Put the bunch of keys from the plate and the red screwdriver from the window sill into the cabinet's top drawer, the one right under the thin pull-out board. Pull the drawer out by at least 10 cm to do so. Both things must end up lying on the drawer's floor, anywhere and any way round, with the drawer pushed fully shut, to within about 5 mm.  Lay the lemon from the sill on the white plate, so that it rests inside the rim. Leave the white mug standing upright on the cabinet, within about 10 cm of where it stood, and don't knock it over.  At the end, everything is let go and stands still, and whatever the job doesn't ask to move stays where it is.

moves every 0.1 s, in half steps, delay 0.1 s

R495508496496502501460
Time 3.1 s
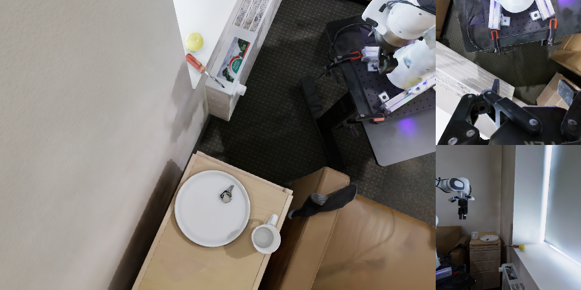C578 R609722367511598514511513401088e715643396

R491518491491502501460
R476544477477506505460
R463568465462510506460
R447598451446514510467
R437620441435516510478
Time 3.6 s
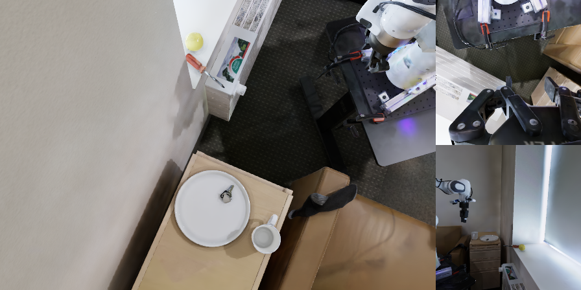C578 R605728364508600503507502400050e713642397

R431634435429516512488
R428640432426518513500
R425642433426518513500
R422644436427520511500
R418648441431520511500
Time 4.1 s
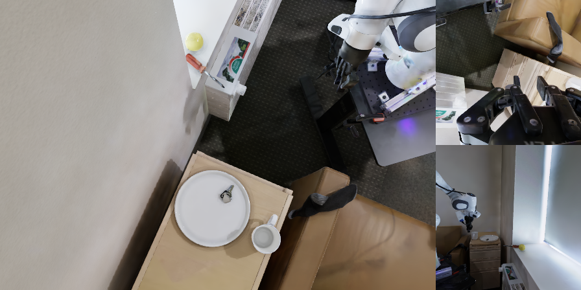C578 R593752350497589454499454411032e696636402

R411654449435520512500e205470379
R396660451434522516500e186506240
R372668449429526523500e161572145
R347674447427530530500e143644122
R341654466444528536500e190658165
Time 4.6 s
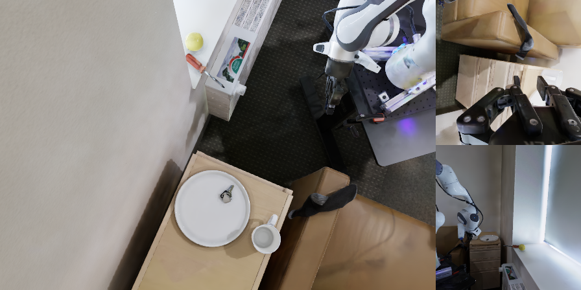C578 R590770337494562422487422439032e659633394

R331680469441530539500e173734208
R344714475437532536500e170802276
R370750478434528527500e177858355
R403778474431526517500e208892428
R434796470428522508500e253914488
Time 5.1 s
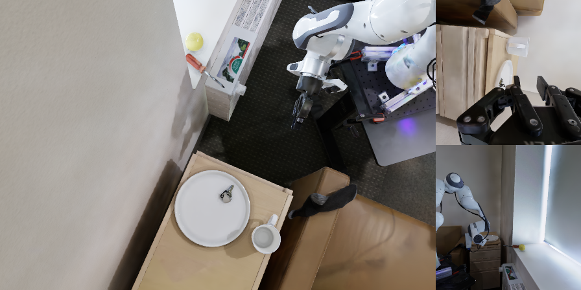C578 R565776325472526408500404473032e625648361

R463786465444516498500e324868511
R484764461461510491500e389812516
R489708446477504492500
R464626425485502499500
R443562418492498506500
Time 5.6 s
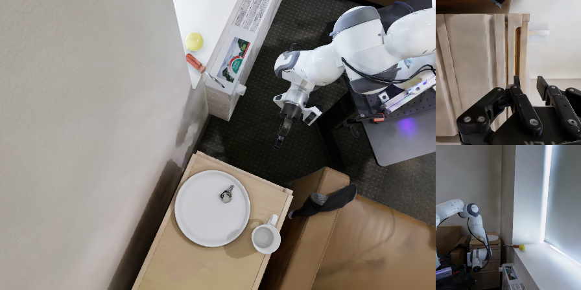C578 R556820315461497408500400504032e594703358

R441532424494498504500
R449524443
R463524458
R472526470
R478526476
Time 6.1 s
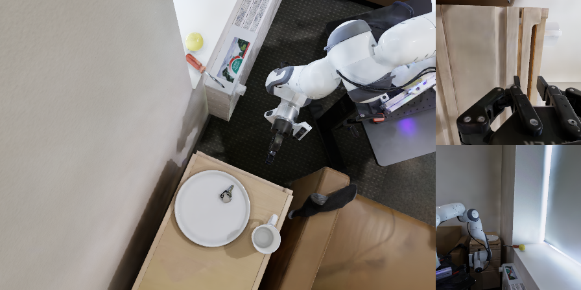C578 R549825303463492407504400507032e595713356

R482522484
R485516489
R487512494
R487510496
R489510496
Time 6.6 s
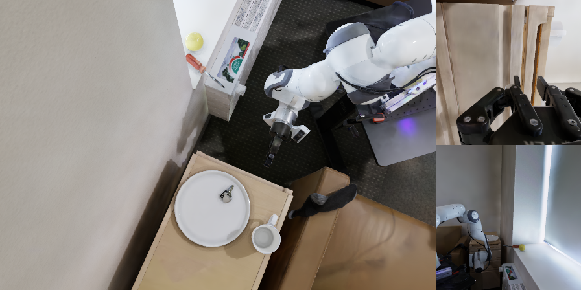C578 R548827301463492407504400507032e595715355

R489510496
R491508495
R495506496
R499504497
hold
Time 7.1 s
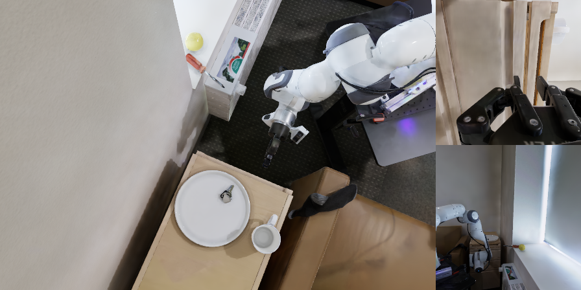C578 R547828301462493408502400507032e595715355

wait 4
R496500494
R494504487
R490508473
R487512464
R486512460
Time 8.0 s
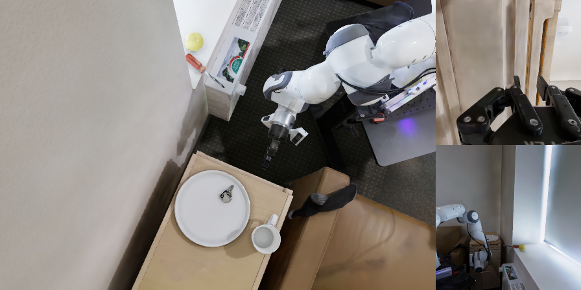C578 R546829299462493408502400507032e595716355

R485512461
R486508466
R486506472
R489504482
R490504484
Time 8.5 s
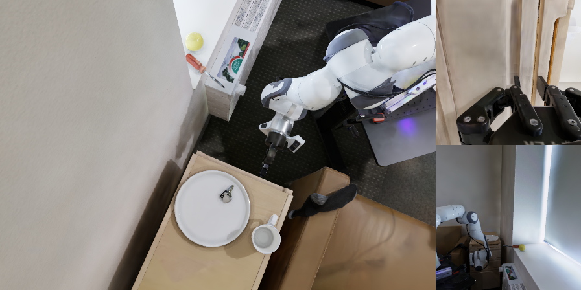C578 R543830292462493408502400507032e596718352

R492504487
R494504487
R496504488
R497504491
R496502492
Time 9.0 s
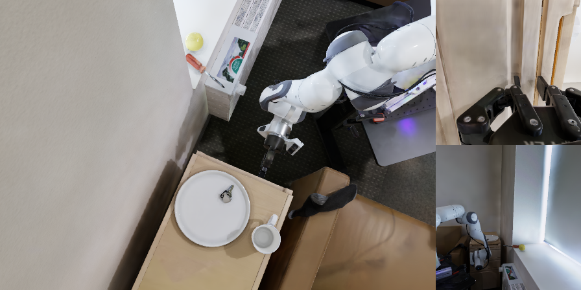C578 R542830289462493408502400507032e597718352

R497502495
R497502495
R497502495
R498502493e497500508
R497502495e497500508
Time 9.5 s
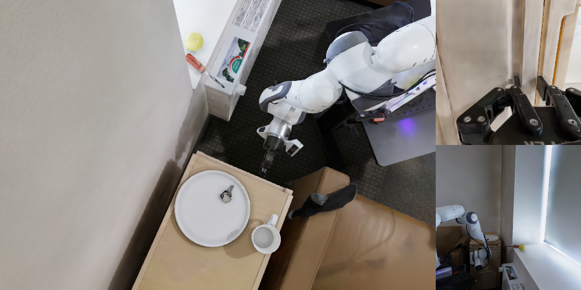C578 R542830288462493408502400507032e597718351

R497500497
hold
hold
hold
hold
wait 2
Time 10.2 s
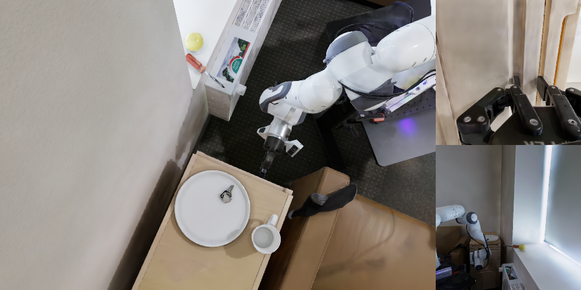C578 R542831288461493408501400507032e597719352

hold
hold
hold
hold
hold
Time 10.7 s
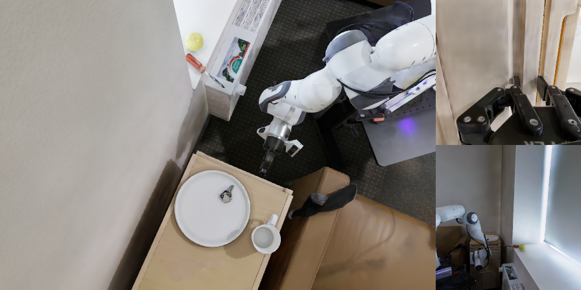C578 R542831288462493408501400507032e596719353

R499496497502502501468
R499492496502502501468
R499494496502502501470
R499500496504502499477
R499500496504502499477
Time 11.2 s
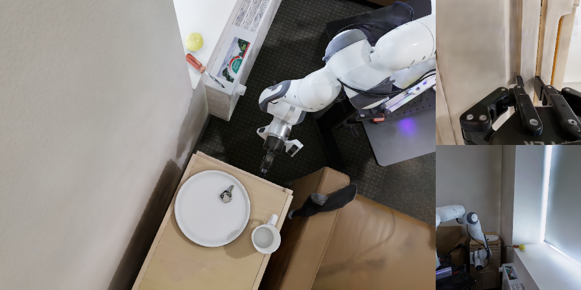C578 R542830288462491408502400509024e596719353

R499500496504502499477
R500500500
R503500505
R506500513
R509500518
R514500528
R517502537
R525502559
R535502579
R546502608
R555502632
R561502647
R563502652e483486551
R563502652504504499490e482488553
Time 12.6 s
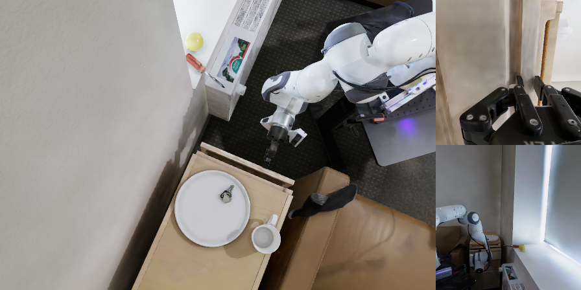C578 R547830300463491408503400509024e594718358

R560502649505504497490
R559500646505504497490
R558500642505504497490
R552500629505504497490
R548500617504504499490
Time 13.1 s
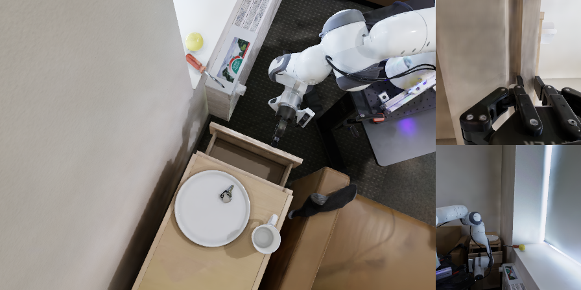C578 R555830319463491408502400509024e592718366

R537500597e494502538
R532500582e495500534
R526500568
R522500560
R517498550
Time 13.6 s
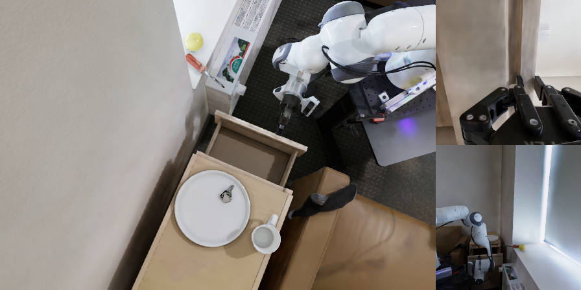C578 R560830331463491408502400509024e591719373

R515498543
R514498540504504499515
R512498540504504499515
R512498540504504499515
R511494529503504499507
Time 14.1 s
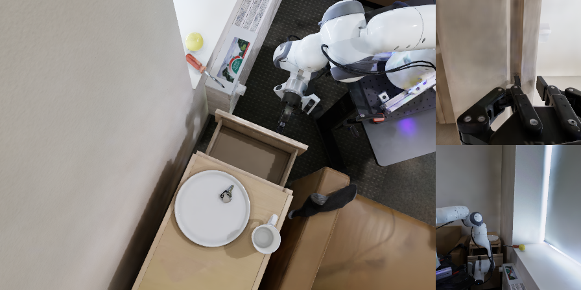C578 R561831335462493408502400507035e591720374

R508484507
R505484491
R501486485
R498490487
R496494488
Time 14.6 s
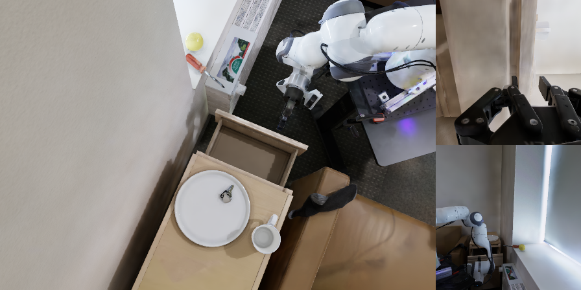C578 R563831338461493408501400507038e591720374

R496496492
R495496496
hold
hold
hold
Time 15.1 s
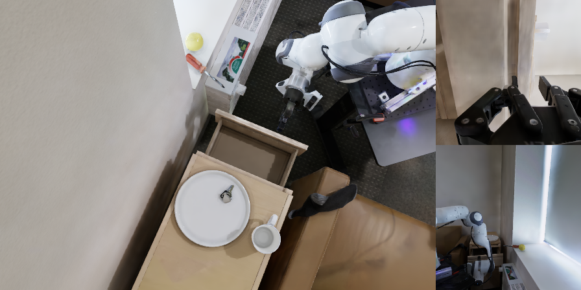C578 R562830337462493408502400507038e591719373

hold
hold
hold
hold
hold
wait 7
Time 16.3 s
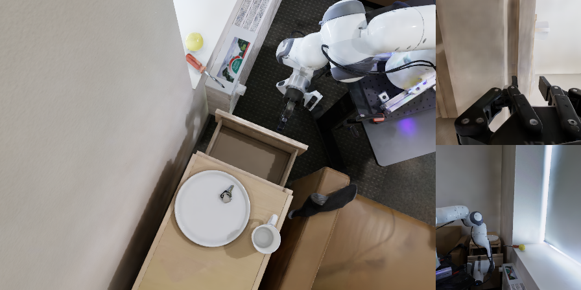C578 R562830337461493408502400507038e591719374

hold
R500490500502500494500
R502480501504500487500
R503452503512502470500
R505426504518502453500
R505402497524504441528
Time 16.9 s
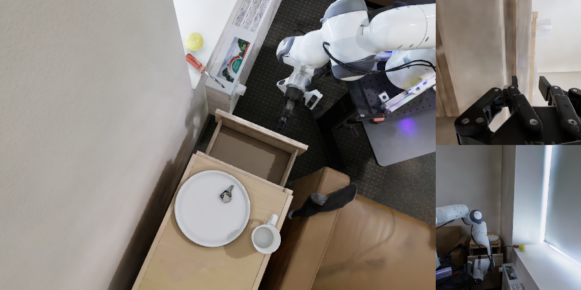C578 R561828338460499409495400504038e591712373

R504384493528504435528
R503374480529504432525
R500372468529506432515e609264444
R499376460527506431506e626282456
R500378456527506431500
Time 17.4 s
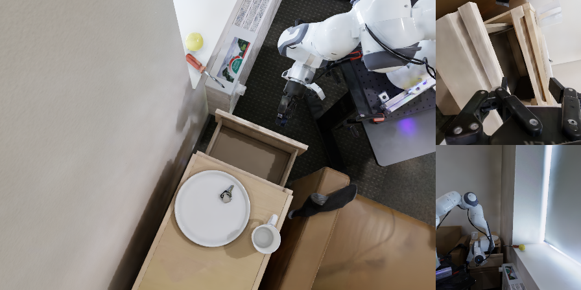C578 R558813336463531412456411488066e600678365

R497382457525506432500
R493386458525506432500
R485398451525506432500
R478408446525506432500
R463424439527508439500
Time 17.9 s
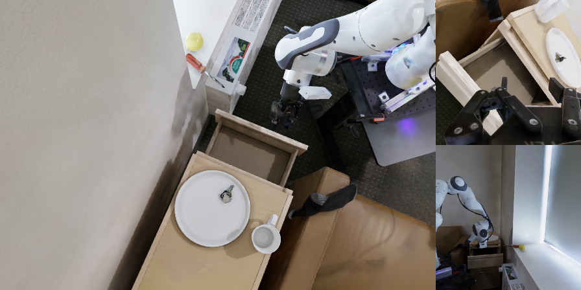C578 R556796328477556421425438478066e620652361

R453438434527508444500
R434454419534512461500
R421466406542514474500
R409480392549516485500
R403490379554516490500
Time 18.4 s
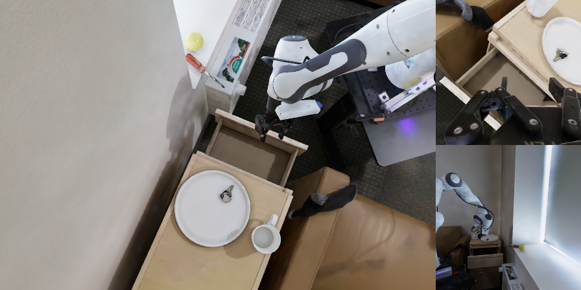C578 R546782316492575434408468475066e630646358

R394506376555516493500
R387522378556516496500e476598374
R379532382558516496500e468624369
R376536385560518497500
R382548393558516496500
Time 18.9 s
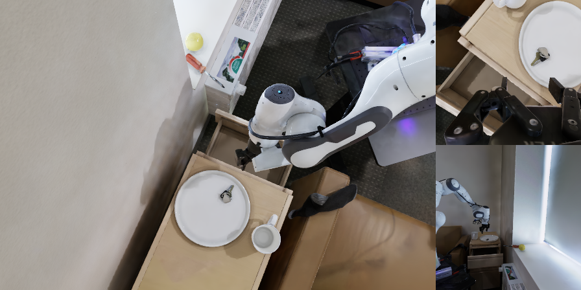C578 R527776291488593464404480479066e631656341

R393558397557514494500
R418580422544508494500
R439600444531504496500
R466598468523500495500
R484584486516498495500
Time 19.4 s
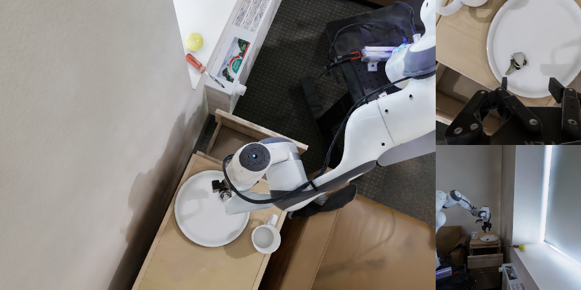C578 R510783275486598486403484484066e624678327

R496554492513496494500
R504530493511496493500
R511518491509496492500
R516514490509496492500
R519518494509496491500
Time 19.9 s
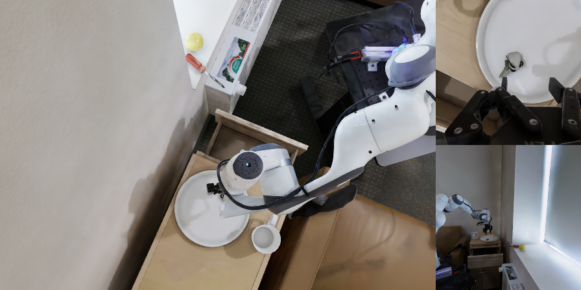C578 R506789275485598488403483484066e620687326

R521520494509498491500
R515518499509498492500
R510516501508498496500
R506510502505498497500
R504504501
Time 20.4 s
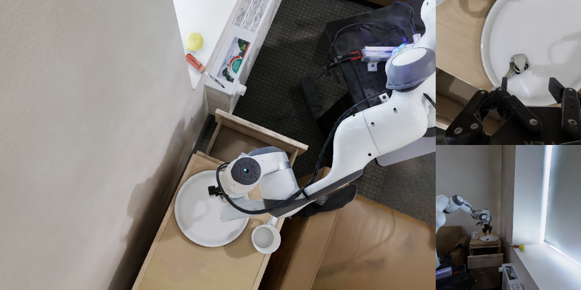C578 R509792274488599491402487482066e620689325

hold
R502496501
R502496501
R504496499
R504498499
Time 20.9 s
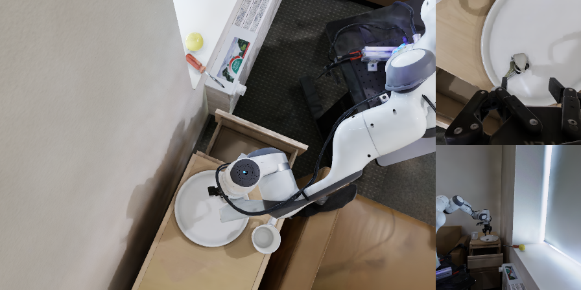C578 R508792274489599492403487481066e620690325

R504498499
R504498501
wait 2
R503506499
R504514495501498498500
R504534489
R502552482503494499500
R497568478
R491576476
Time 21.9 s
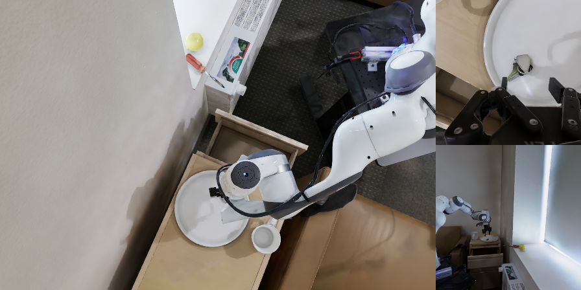C578 R510795274490599494403489480066e619692325

R485570480
R480560483
R478546484
R478536482493500502500
R480524483493500502500
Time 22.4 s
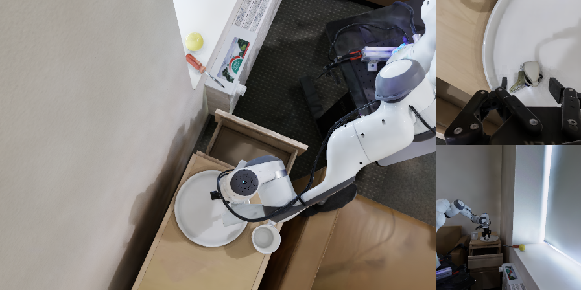C578 R510805273491600496403490479066e618699324

R483516482493500502500
R485512482493500502500
R487510483493500502500
R488510485493500502460
R490510486493500502460
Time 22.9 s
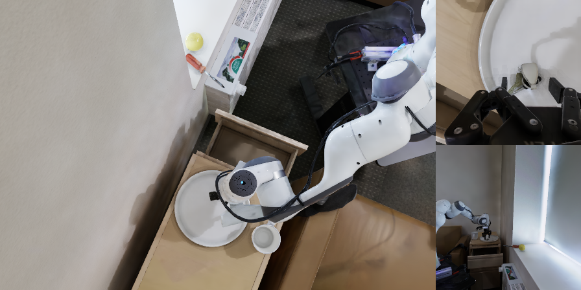C578 R509807272490599496403490479065e617702324

R489510490496500501460
R490506492495500503460
R492504493497500501460
R497502495497500501468
R501504496500500500471
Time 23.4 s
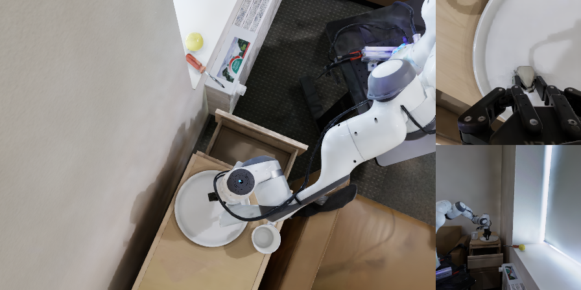C578 R508807271490599493403489479028e615703326

R504506499500500500473
R504506501500500500474
R504506501500500500474
R504504501
R504504501
R504504501
R504504501
R504504501
R504504501
R504504501
R503504503
R505504504
R505504504
R505504504
R505504504
R505504504
R505504504
R505504504
R505504504
R505504504
R505494504
R505484504
R505462504
R505440504
R511402510
R517366518
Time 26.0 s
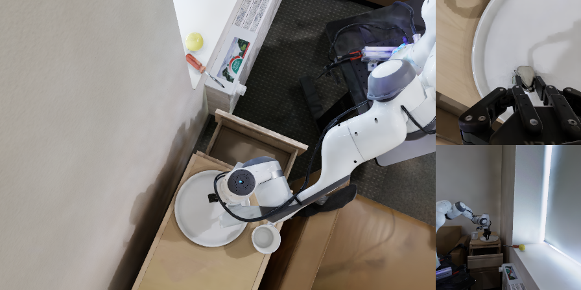C578 R508807270489599493403488479027e615703326

R553356545503476497490
R589362569506452494490
R628400595511424491490
R651434611513406492490
R667462619513396492490e578320557
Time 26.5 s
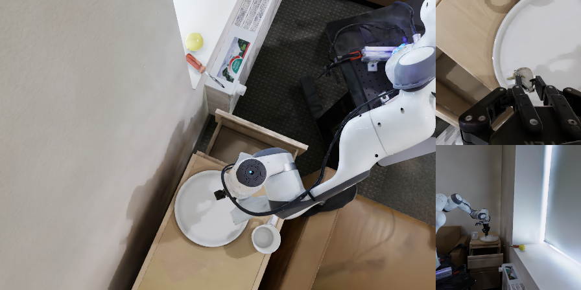C578 R514789276490599493411488457027e623683325

R675476619513390492490e570332574
R677482614511386491490
R674478611509384491490
R656496600507394492490
R640516593504406493490
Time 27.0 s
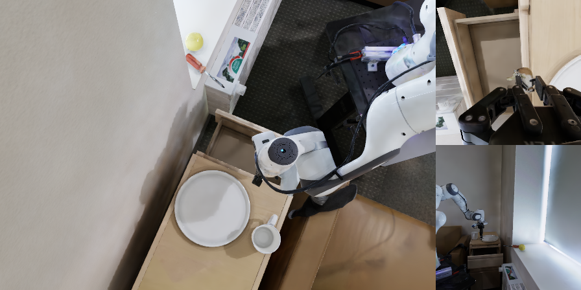C578 R538792293497600498451497413027e633663331

R604546573503436497490
R575568554501462498490
R539584534501480498490
R513594519498488499490
R495604509496492499490
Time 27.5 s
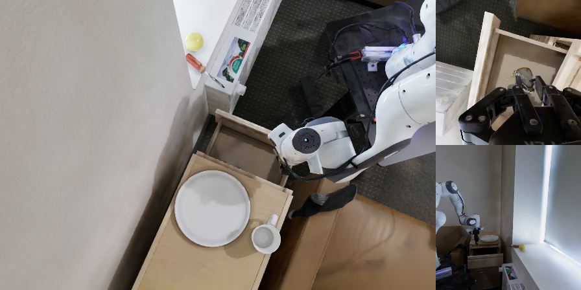C578 R559806305500600501488501401027e634659334

R484612503496496501490
R478614497
R473616491
R473616487
R471616486e437600494
